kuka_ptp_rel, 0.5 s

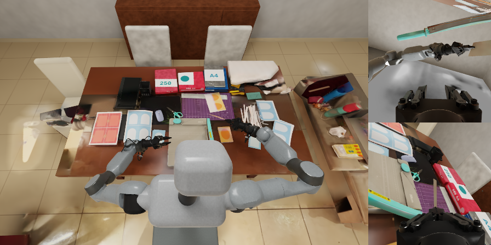R joints 17 10 -77 90 34 23 -21, 570 -287 226, 61 65 -45, 75 -29 59, 2. L joints 43 -40 15 -77 105 15 -80, 392 104 264, 3 -96 29, 96 -5 -28, 40. Camera -114 13 1398, 49 0 -87, 0 -100 0

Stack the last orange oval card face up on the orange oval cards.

R: PTP_REL {A1 -3.73, A2 0.37, A3 -2.65, A4 0.26, A5 -13.22, A6 -3.33, A7 16.27}
R: GRIP(0.0)
L: PTP_REL {A1 -0.75, A2 2.84, A3 2.51, A4 -0.34, A5 -2.88, A6 1.66, A7 -0.97}
